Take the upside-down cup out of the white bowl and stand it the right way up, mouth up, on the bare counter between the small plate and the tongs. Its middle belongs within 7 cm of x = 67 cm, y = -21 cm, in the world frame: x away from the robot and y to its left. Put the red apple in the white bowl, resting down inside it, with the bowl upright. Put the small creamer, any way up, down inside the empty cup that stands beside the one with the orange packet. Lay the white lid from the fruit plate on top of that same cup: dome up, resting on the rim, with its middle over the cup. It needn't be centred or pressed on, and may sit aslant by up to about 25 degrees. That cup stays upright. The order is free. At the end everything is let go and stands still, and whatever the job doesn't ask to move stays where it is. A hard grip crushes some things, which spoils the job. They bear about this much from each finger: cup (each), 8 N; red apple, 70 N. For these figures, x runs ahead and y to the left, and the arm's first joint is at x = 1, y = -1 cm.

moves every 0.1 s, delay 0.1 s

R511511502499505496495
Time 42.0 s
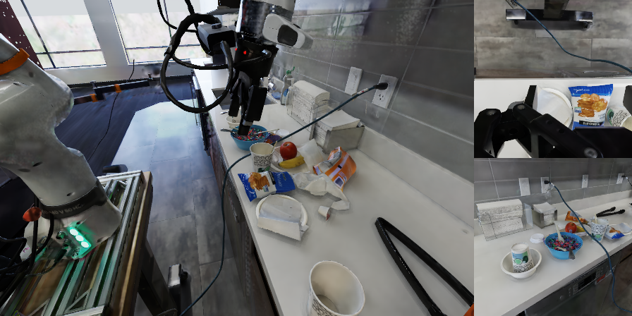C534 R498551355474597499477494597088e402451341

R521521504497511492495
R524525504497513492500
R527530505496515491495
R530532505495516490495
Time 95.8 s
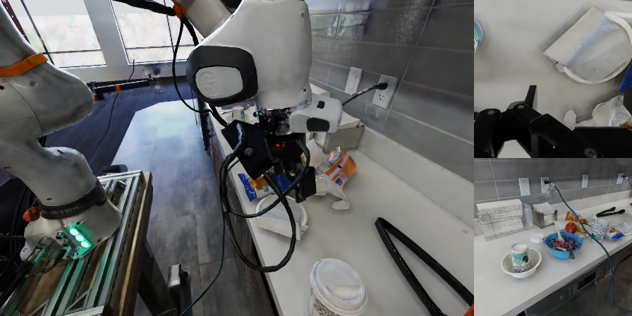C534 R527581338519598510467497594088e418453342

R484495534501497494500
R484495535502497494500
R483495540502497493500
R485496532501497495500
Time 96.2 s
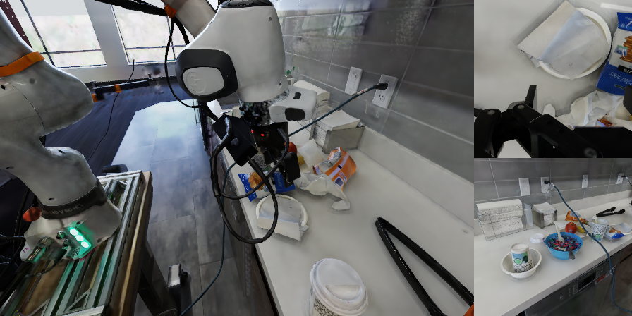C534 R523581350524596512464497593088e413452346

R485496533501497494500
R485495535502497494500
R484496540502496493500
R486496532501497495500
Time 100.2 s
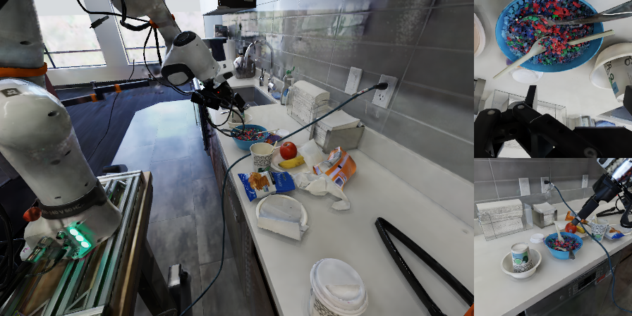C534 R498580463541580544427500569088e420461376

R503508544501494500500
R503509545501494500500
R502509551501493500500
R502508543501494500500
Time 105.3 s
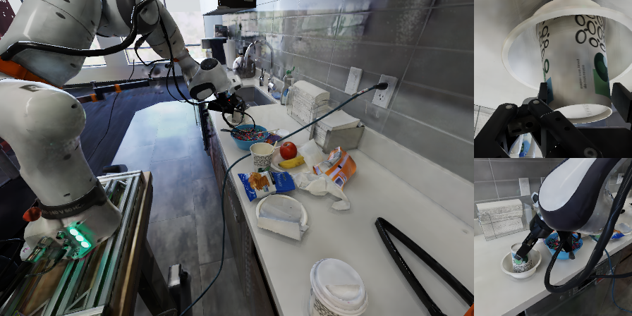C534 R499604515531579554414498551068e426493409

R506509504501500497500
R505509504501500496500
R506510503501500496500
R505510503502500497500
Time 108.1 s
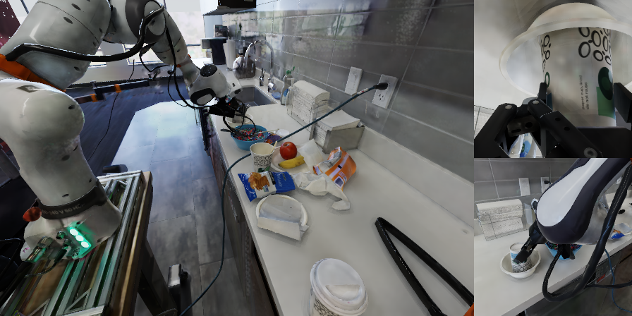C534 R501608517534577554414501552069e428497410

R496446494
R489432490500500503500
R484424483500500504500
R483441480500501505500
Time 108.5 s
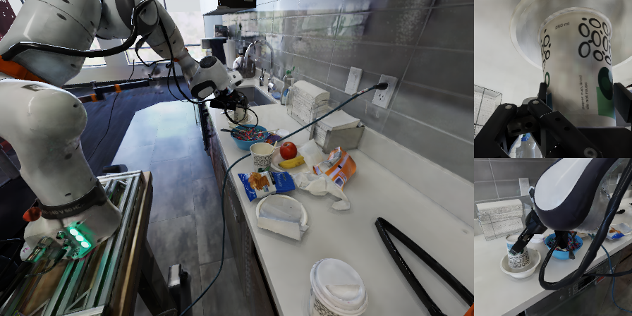C534 R503596518536575555414504551069e424493409

R484462478499501506500
R487481479498501506500
R490493481498501505500
R491495485498502505500
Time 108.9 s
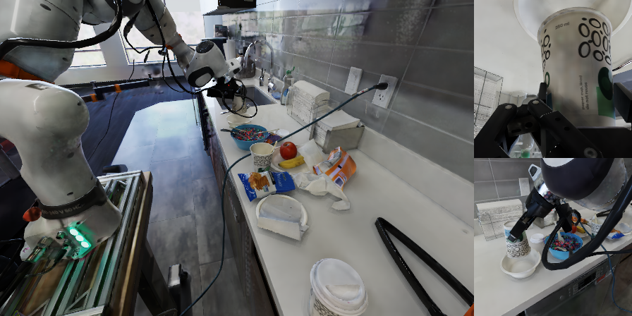C534 R501586517535575556414503550069e420485405

R491494487499502505500
R492491490499501504500
R494491493
R496493495
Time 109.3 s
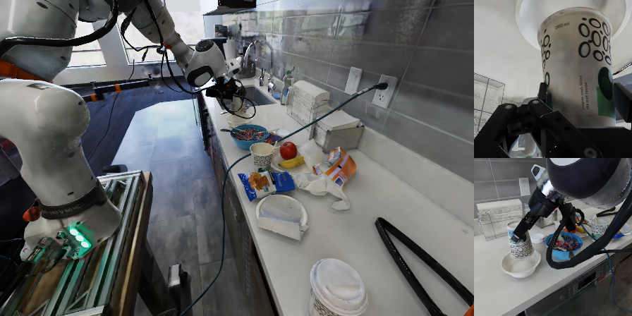C534 R500585514534577554414501552069e419483404

R498497497
hold
R501504501
R502504503
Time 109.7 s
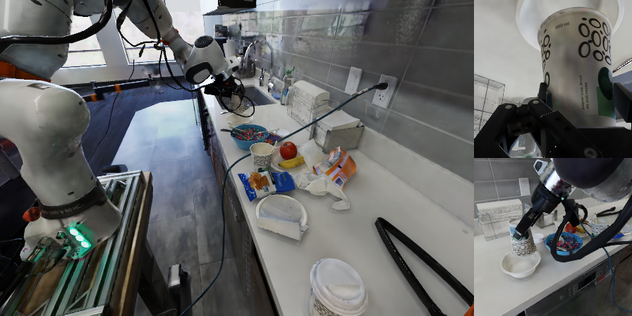C534 R498583512533577554414500552069e419480402

R502503504
R502502504
R502502504
R503502504
R503502504
R503501504
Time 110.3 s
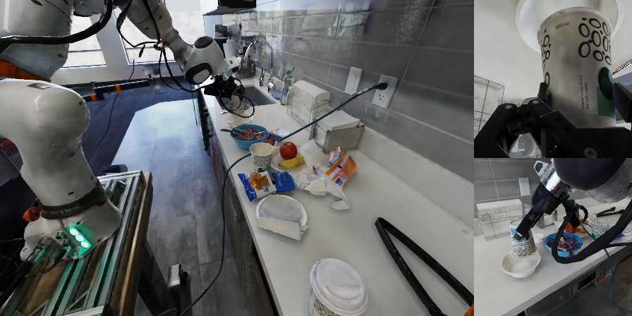C534 R498584512532578554414500551069e419480402

R503500504
R503499503
R502499502
R502499500
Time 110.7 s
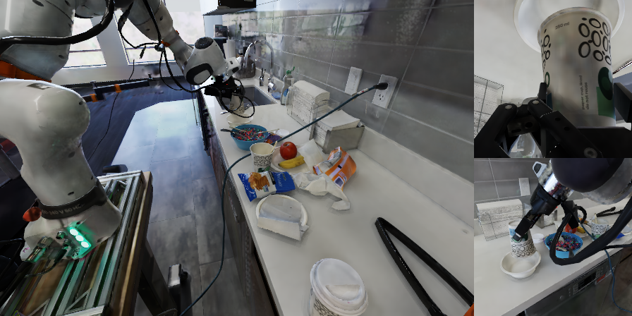C534 R498584513533577554414500551069e419481403

R502499499
R502499499
hold
hold
hold
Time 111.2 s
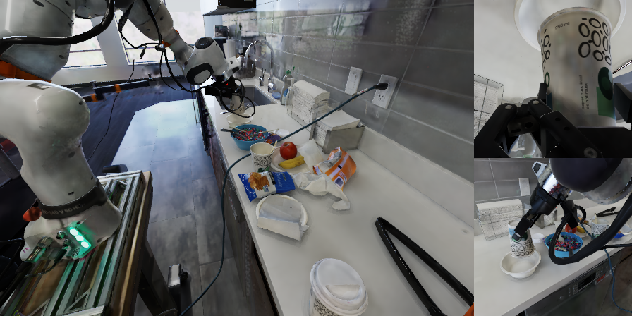C534 R499584513533577554414500551069e419481403

hold
R509498487499500500500
R517495475497499500500
R525493464496498501500
R518493468496497501500
R514491464495496502500
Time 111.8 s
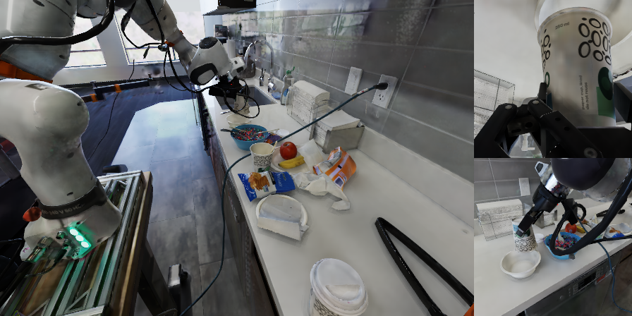C534 R506584509535578553415502553069e421481402

R510489463495495503500
R510489459494494503500
R505491465495495503500
R506491463495495503500
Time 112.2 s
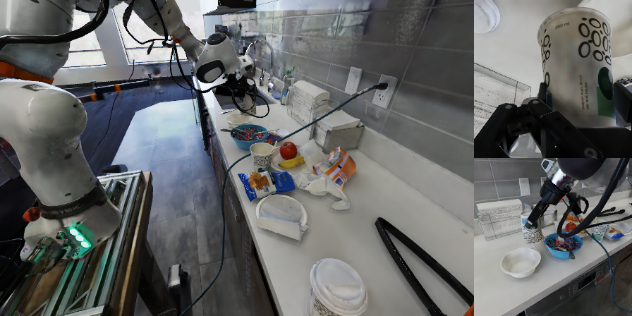C534 R514582500535579550415504553069e424478398

R507491461494494503500
R510490457493494504500
R506491465495495503500
R507490463495495503500
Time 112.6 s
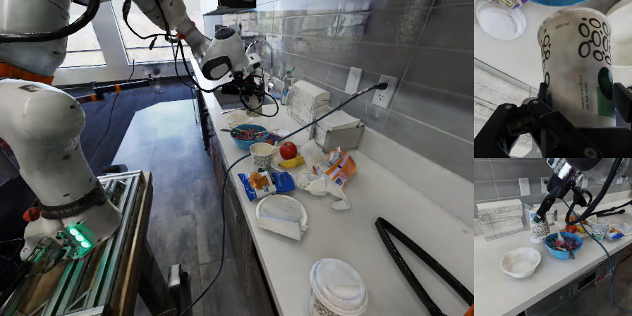C534 R521580491533582547414505551069e426475394

R507491462495494503500
R510491458494494504500
R505492466495495504500
R507491465495495504500
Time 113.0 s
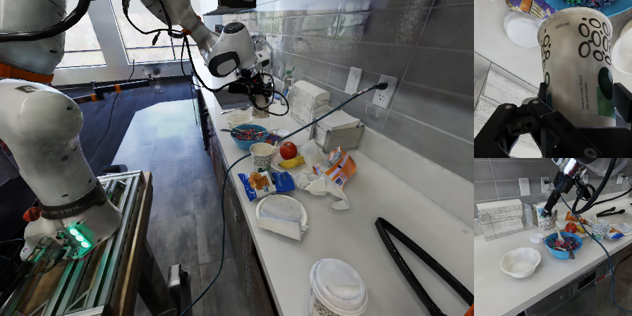C534 R527578481532584544414507550069e428473390

R507491464495494503500
R510491460495494503500
R505492467496495503500
R506492465496495504500
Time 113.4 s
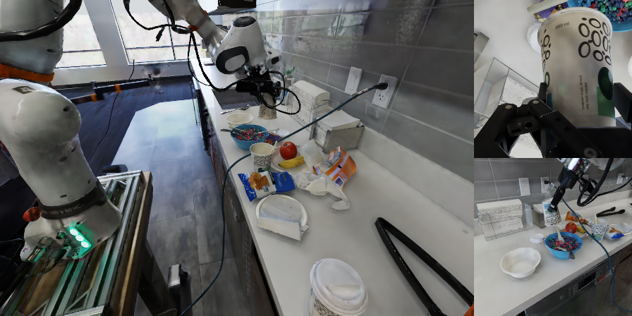C534 R534576472531586541413508549069e430471387

R506491464495494504500
R510490461495494504500
R505491469496495503500
R508490469496495503500
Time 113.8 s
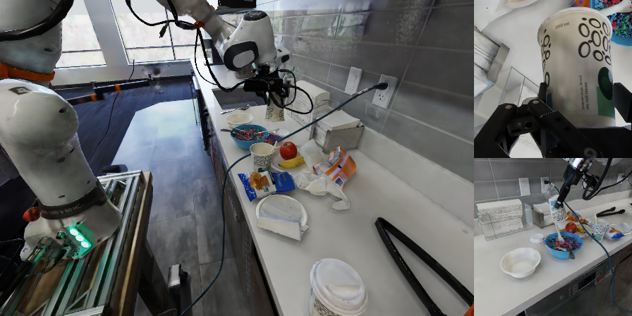C534 R540575462530588537412510547069e432470383

R509490469496494503500
R513489465495494504500
R508490473497495503500
R509490471496495503500
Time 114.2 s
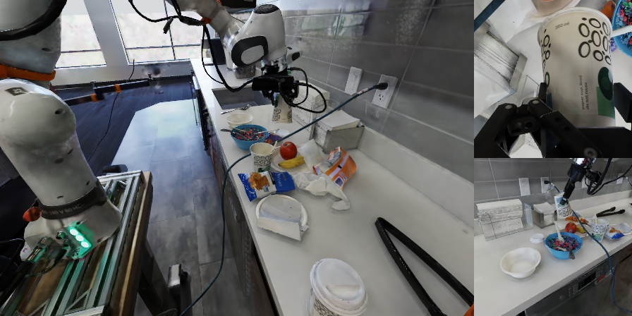C534 R546573452528590534412511545069e434469380

R509491469495494504500
R509491467494493504500
R510491461492493504500
R510492457490493504500
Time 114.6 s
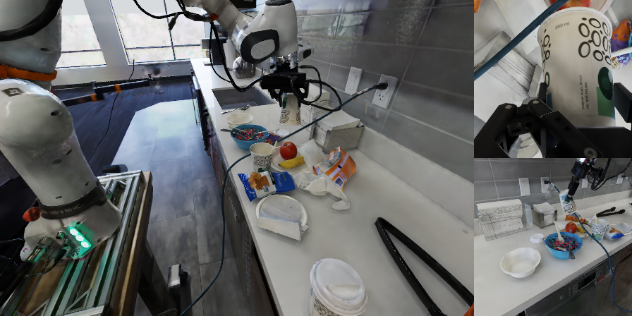C534 R552572442527592529411512543069e436469378

R508494459490493504500
R505495458488492505500
R502497457487492505500
R501498458486492505500
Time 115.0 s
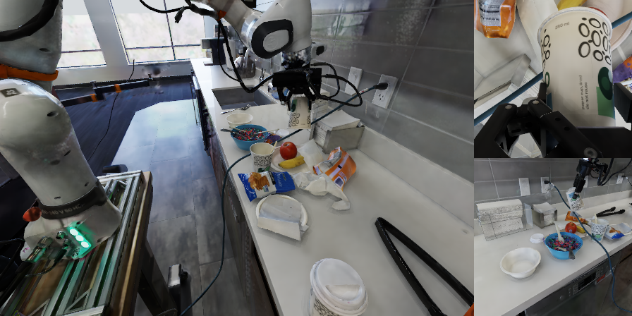C534 R557571429524595519409515538069e438469376

R500500457485492506500
R500502456484491506500
R500503460485492506500
R501506459484492505500
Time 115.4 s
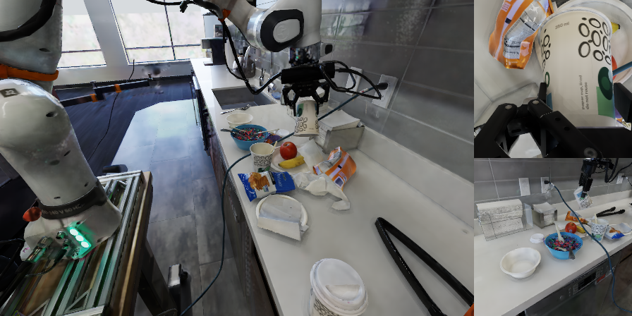C534 R558570415520598505406517530069e439469375

R502508457484492505500
R501509461485492505500
R502511459484492506500
R502512458483492506500
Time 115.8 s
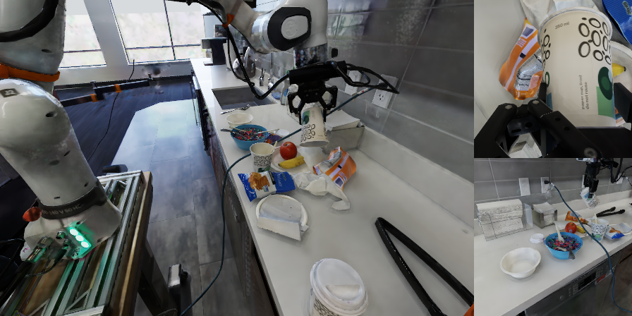C534 R560573402518598491404519522069e440470375

R503512459484492506500
R503515458484492506500
R504516457483492506500
R504517457483493506500
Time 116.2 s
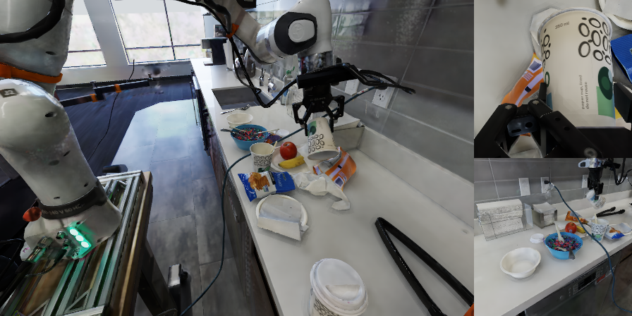C534 R562577389516596476403520513069e443472377

R504519457483493506500
R504520457483493507500
R504521457483493507500
R505521457483493507500
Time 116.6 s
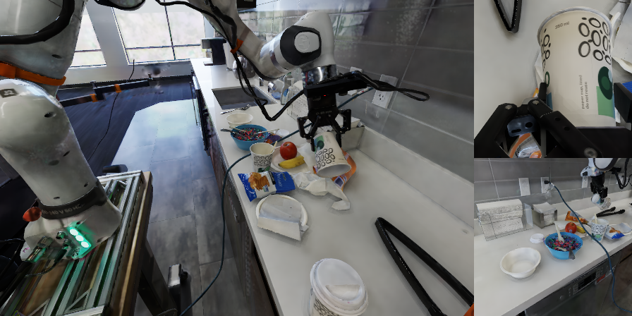C534 R564583376515591460402518504069e446476379

R505521457482493506500
R506520458483493506500
R506521458483493506500
R508521458483493505500
